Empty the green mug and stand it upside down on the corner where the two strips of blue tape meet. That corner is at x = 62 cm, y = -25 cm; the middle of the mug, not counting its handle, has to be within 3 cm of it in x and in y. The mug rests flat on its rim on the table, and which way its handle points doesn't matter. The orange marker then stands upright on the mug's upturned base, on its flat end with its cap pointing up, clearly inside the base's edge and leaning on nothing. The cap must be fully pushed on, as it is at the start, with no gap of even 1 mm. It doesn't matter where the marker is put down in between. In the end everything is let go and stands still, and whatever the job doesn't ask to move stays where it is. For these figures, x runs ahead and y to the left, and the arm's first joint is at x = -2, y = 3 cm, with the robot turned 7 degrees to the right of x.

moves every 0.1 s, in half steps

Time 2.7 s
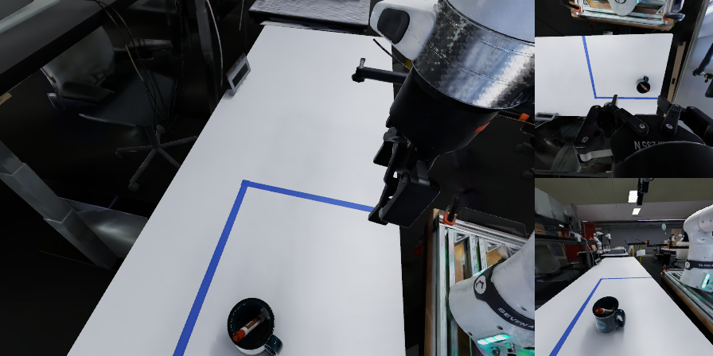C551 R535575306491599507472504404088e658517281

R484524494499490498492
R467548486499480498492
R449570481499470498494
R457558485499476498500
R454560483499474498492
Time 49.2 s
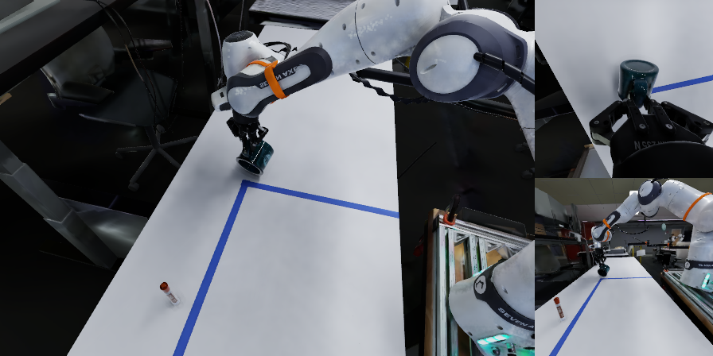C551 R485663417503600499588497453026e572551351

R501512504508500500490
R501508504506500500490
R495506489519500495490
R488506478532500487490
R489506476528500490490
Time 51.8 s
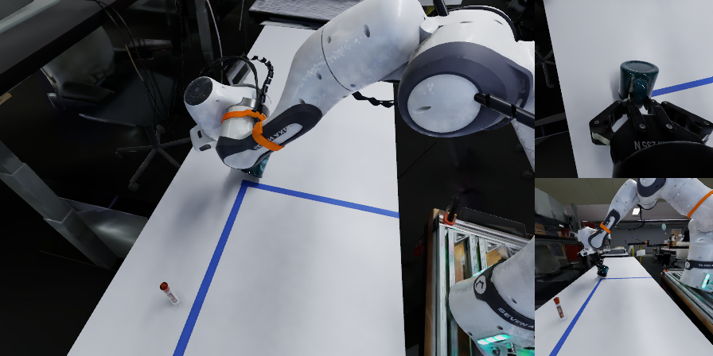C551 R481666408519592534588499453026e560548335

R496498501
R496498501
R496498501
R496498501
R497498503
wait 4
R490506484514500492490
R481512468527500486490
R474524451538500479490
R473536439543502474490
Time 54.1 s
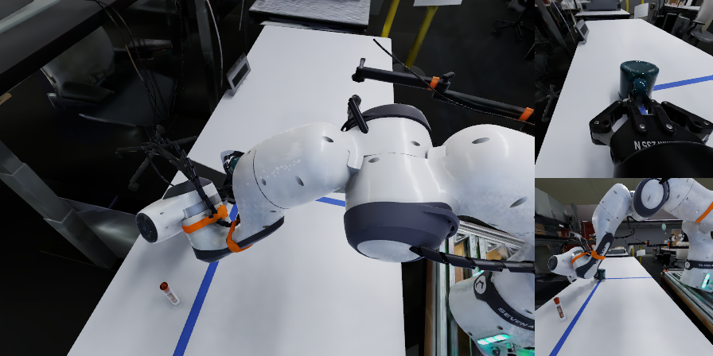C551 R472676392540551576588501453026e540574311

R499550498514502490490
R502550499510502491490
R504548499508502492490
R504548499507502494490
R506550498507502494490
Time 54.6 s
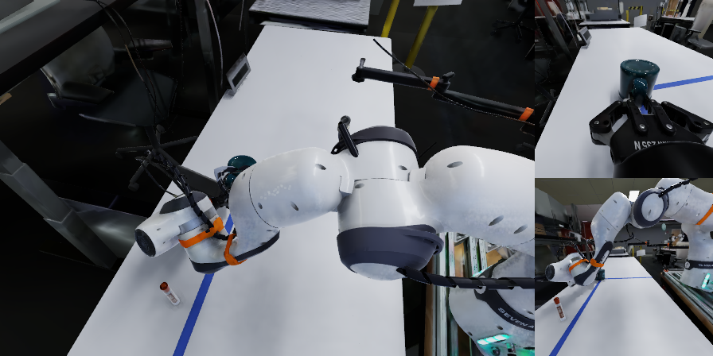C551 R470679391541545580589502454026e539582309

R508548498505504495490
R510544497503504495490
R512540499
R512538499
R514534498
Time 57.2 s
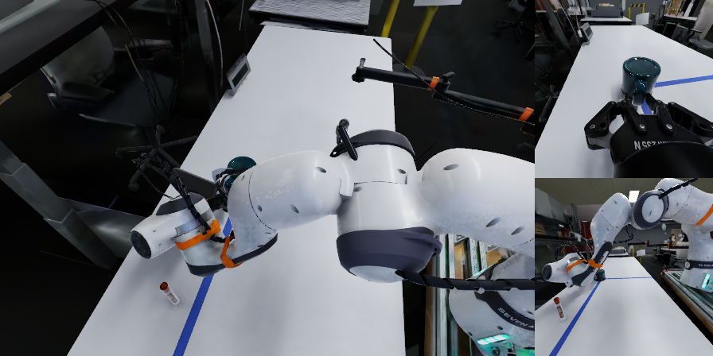C551 R467677388539548578590499456046e539581309

R475352401462472506500
R492386417470478504500
R499398403469476502500
R495410391466474503500
R491432382466474503500
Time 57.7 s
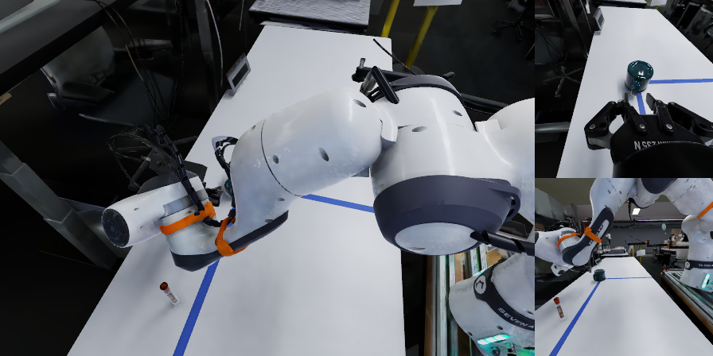C551 R460660374528564572595495468046e544558307

R490442380468476504500
R492452386472476503500
R500466417480482503500
R499472419482482503500
R494476415480482503500
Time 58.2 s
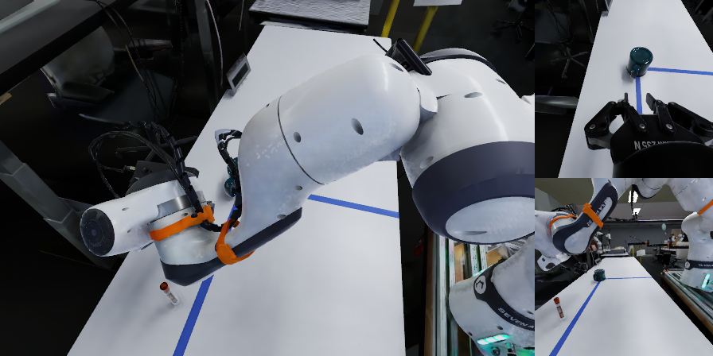C551 R456656357520574565597493477046e548549304

R488474402478480504500
R493472421482482503500
R493470419482482503500
R492470415480482503500
R488470402479480506500
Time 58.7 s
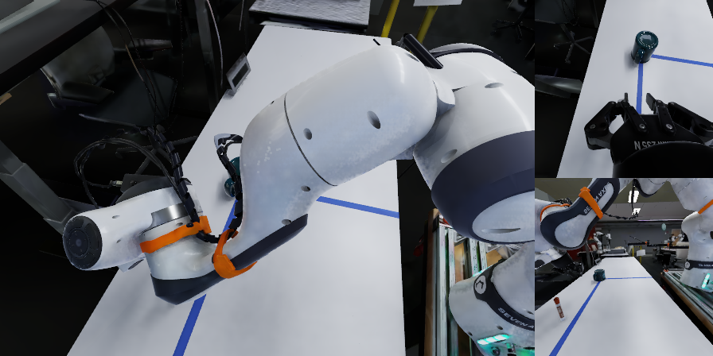C551 R452655343514581557599493485046e550546303

R493470421485482504500
R493470419485482504500
R492470415483480505500
R488470404479480506500
R494470423485482504500
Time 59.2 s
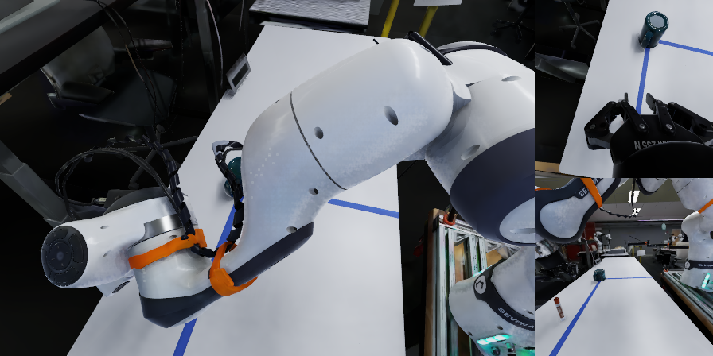C551 R448654328508587549600494494046e551544302

R494478423483482505500
R490486418483480505500
R489492412480480503500
R492490425485482504500
R493498436485484504500
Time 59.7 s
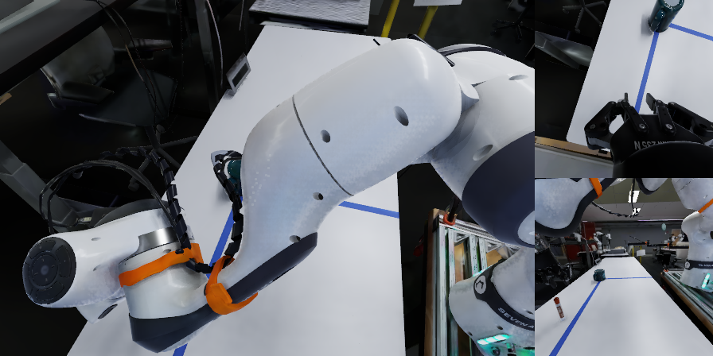C551 R444654315503591540600496501046e551544301

R494504446486484504500
R493508450486484504500
R494508456488486503500
R495506460490488503500
R494502464492488502500
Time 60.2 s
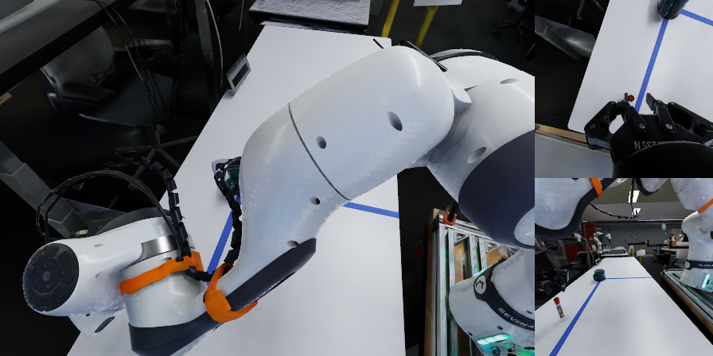C551 R443658309501594535600497505046e550545301

R495500466493488504500
R493498467493488504500
R494498469493490504500
R494498469493490504500
R495494474495490503500
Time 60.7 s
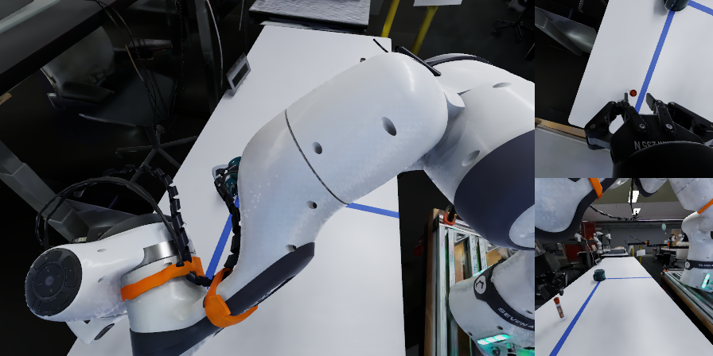C551 R442660306500595532600498508046e550545301

R496490478497490503500
R497488482499492502500
R498488484499492502500
R498488484499492502500
R498486484499492502500
R500488485499494502500
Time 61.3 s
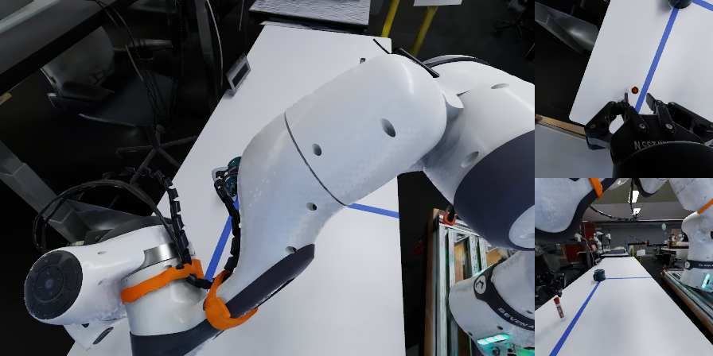C551 R441660304498595530600499510046e550546301

R502488493
R506490498
R507490502
R509494502
R507496502
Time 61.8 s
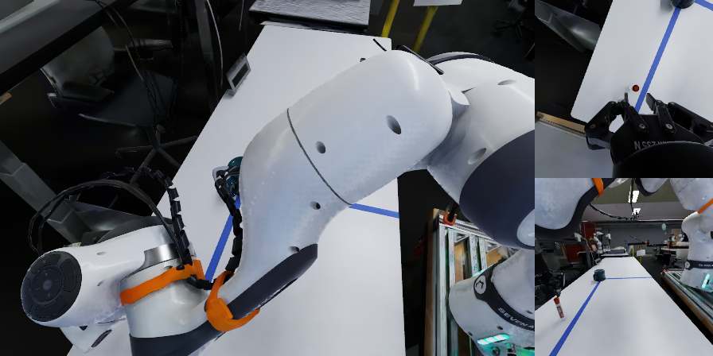C551 R441659303497595530599499511046e550545301

R505498503
R503500503
hold
hold
hold
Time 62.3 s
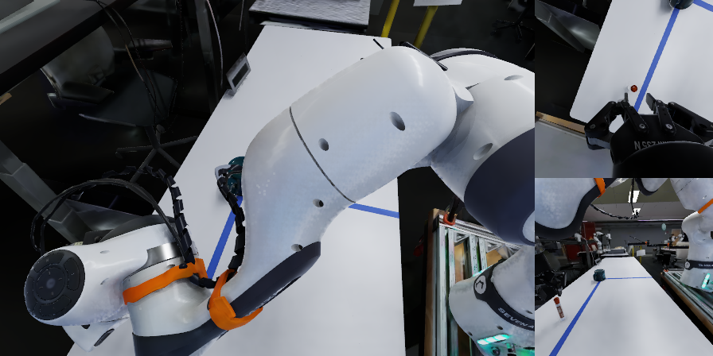C551 R442659303497595530599499511046e550544301

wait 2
R496530509
R494558516
R494558516
R491578521
R486588525
R485570521
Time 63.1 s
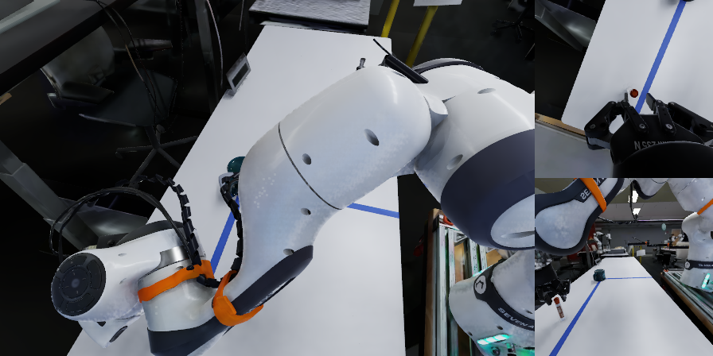C551 R443669306498596529599499512046e548548302

R484558517
R481544513
R478532510
R477526508
R479520508
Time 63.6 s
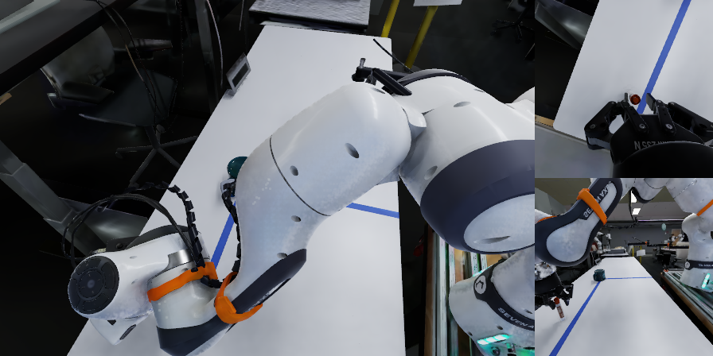C551 R443675308498596529599498512046e547551303

R479516506
R481514505
R481512505
R481512505502502501460
R485512504502502501460
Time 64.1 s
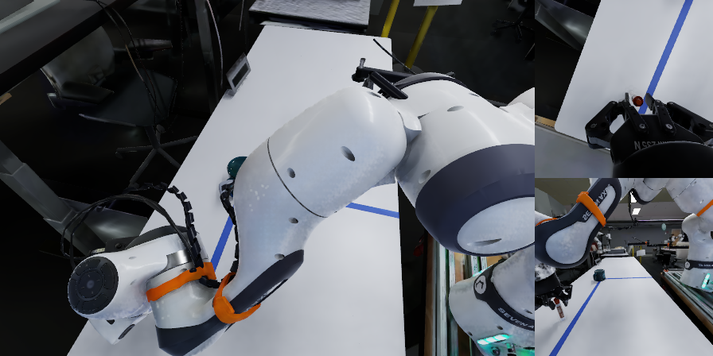C551 R442675308497596529599499512038e546552303

R490510503502500499460
R494506502502500499467
R498500499502500499477
R503498497501500498482
R506498498501500498482
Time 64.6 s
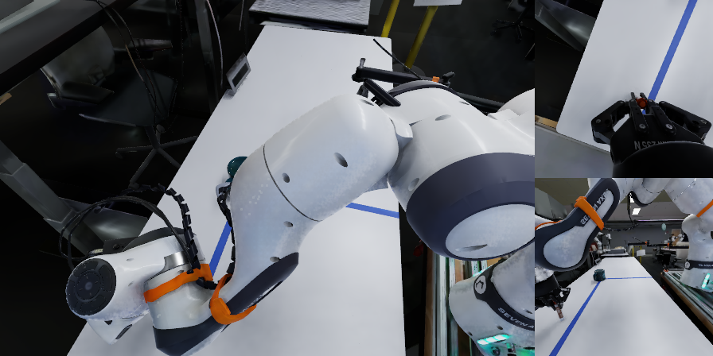C551 R440677308497595530599500512018e545555303

R506498498501500498482
R506498500
R506498500
R504498501
R505498503
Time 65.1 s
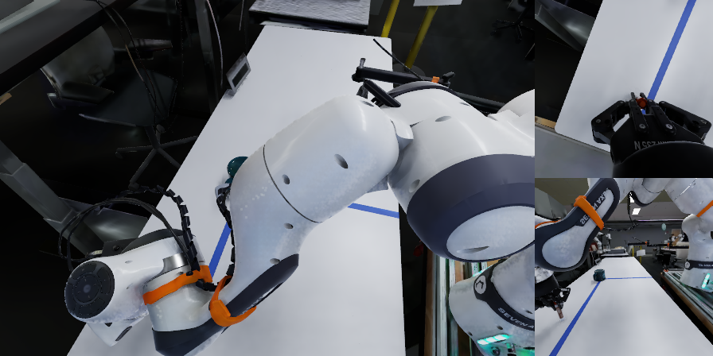C551 R440677308497595530599499512018e545554302

R505472505
R504448507
R514424529
R524406551
R538414571
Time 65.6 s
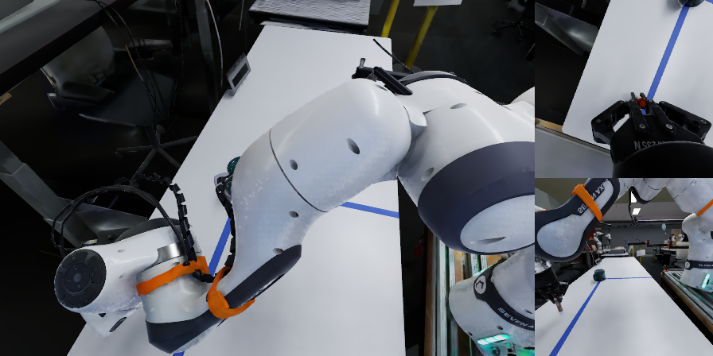C551 R440668312497595532599500511018e547551303

R552430583
R560446585493498498490
R554462560493496498490
R550466555492496500490
R545464552492494500490
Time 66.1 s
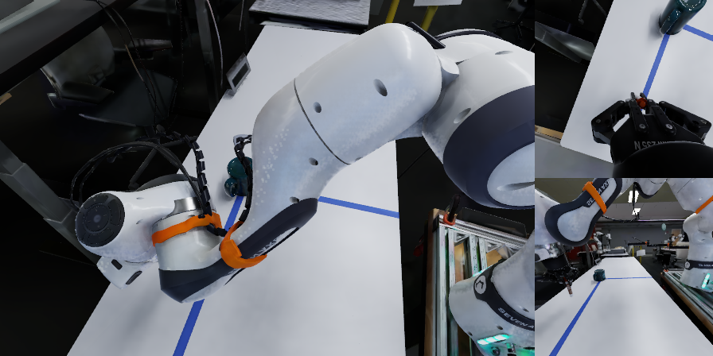C551 R446660329499594534600498509018e553542309

R547460560490494503490
R540464549490494503490
R541462553491496505490
R542462555491496505490
R544460563493494504490
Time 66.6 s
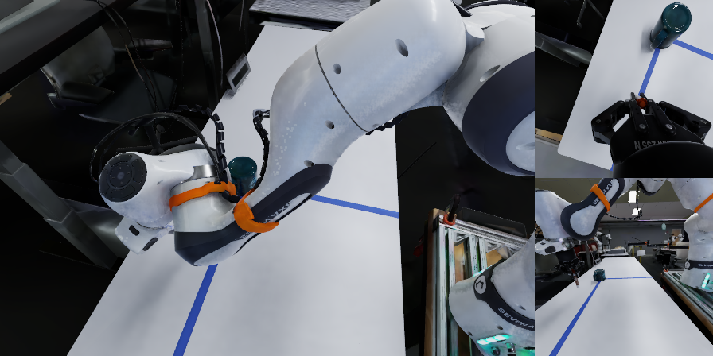C551 R452655342499594534600497509018e558537314

R538464550492494502490
R539464552492494502490
R539462554491494505490
R541460561491494505490
R536466550493496504490
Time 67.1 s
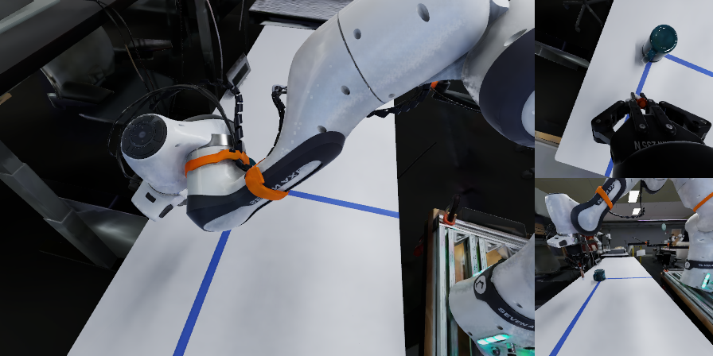C551 R457649355500594533600497509018e563533317

R539464554493496504490
R538466556493494504490
R540464562493494506490
R534468551493494506490
R536474555493494506490
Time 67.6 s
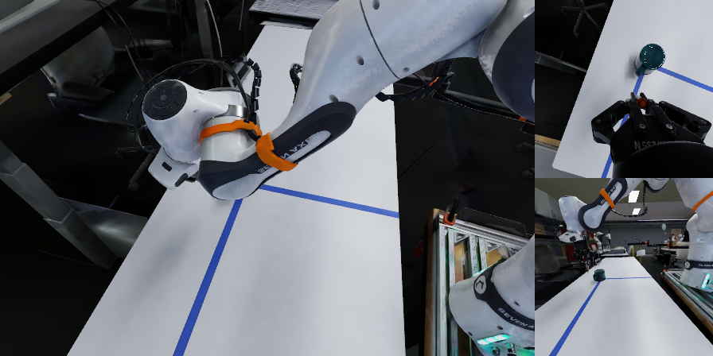C551 R463644369500594533600496509018e567530321

R538480558493494506490
R541484568493494506490
R533488553493496506490
R534494557493496506490
R532498558493494506490
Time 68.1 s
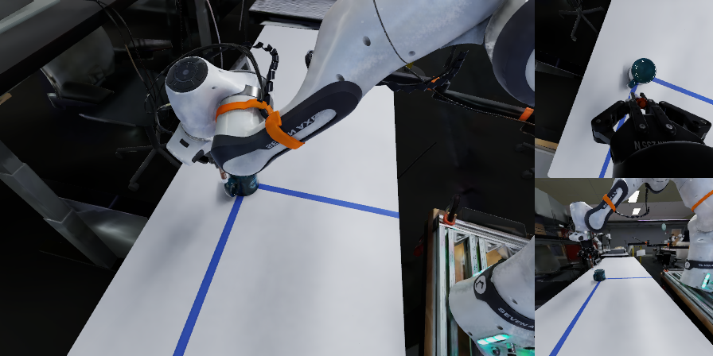C551 R469643382501594533600496509018e570529324

R535502567493494506490
R529502554493494506490
R527508555493494506490
R522514550493494506490
R519516547494494508490
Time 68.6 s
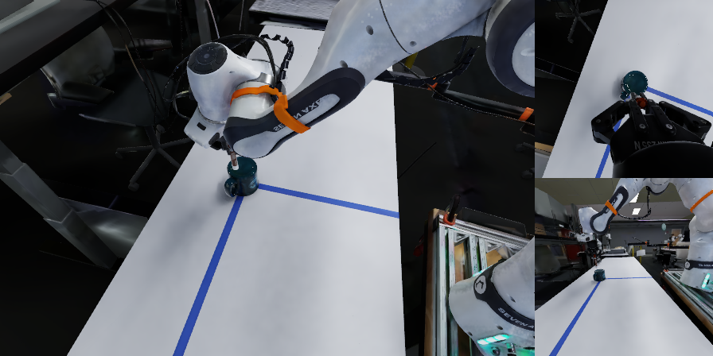C551 R476643395501595533599496509018e572529328

R513518542494494508490
R506514529494494508490
R502516522494494508490
R498516515494496508490
R495516514496496507490
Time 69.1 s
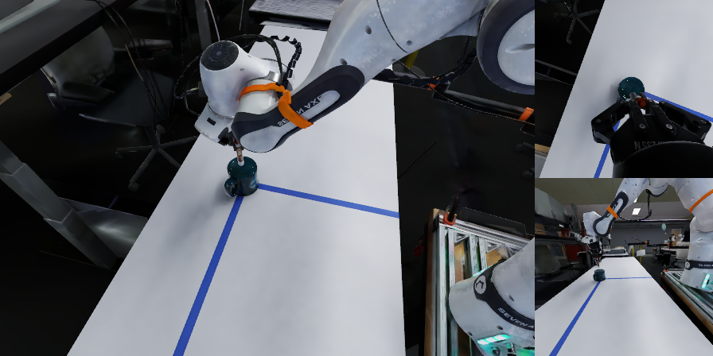C551 R479646401501595532599496509018e573531331

R495516514496496507490
R493514514496494507490
R494514516496494507490
R494512516496494507490
R493510514496496507490
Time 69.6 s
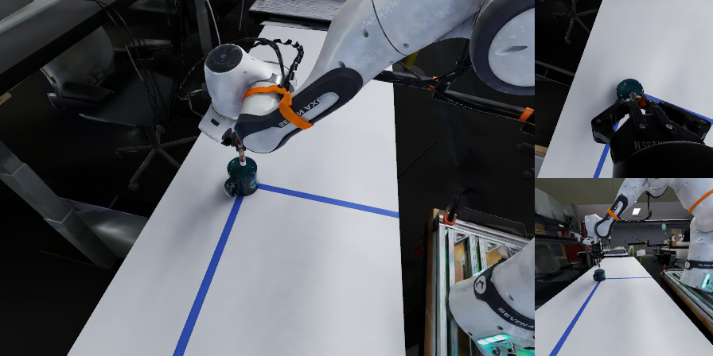C551 R481649403501595532599496509018e573532332

R491506511496496507490
R487504506496494507490
R486502504496494507490
R486500502496494507490
R486500504496496507490
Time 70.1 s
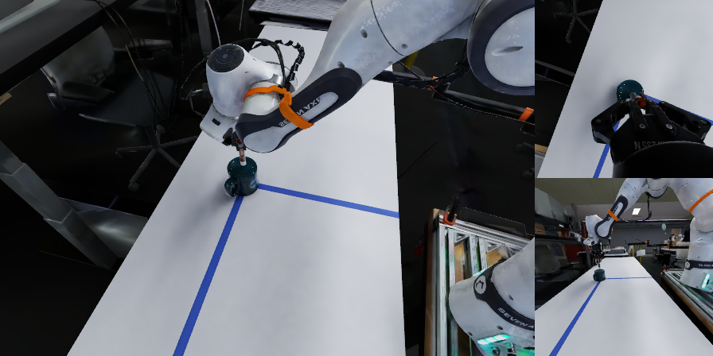C551 R480649404500595532599497510018e572532333

R490500503497496505490
R494502500
R495502497
R497502495
R497500497
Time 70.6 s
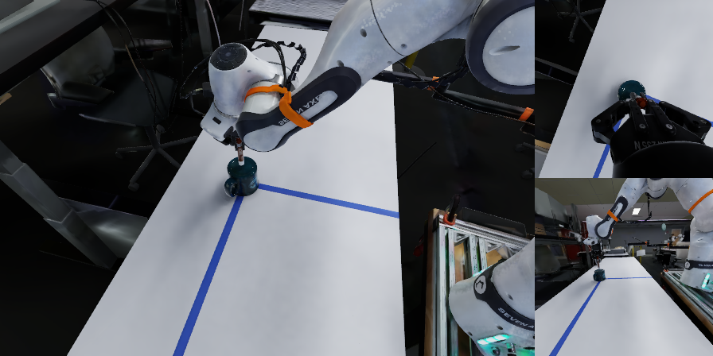C551 R479649404497595531599499512018e573532333

hold
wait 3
R502512499
R502522499
R500526500
R500526500
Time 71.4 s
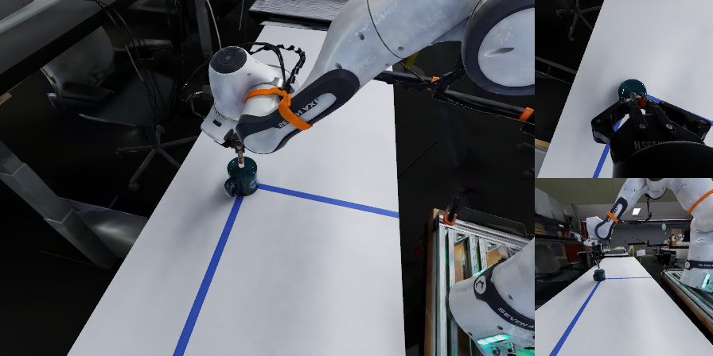C551 R479652404498595530599499512018e572533334

R499520502
R499514504
R500508506
R502508506
R502508506
R502508506
R502508506502502501532
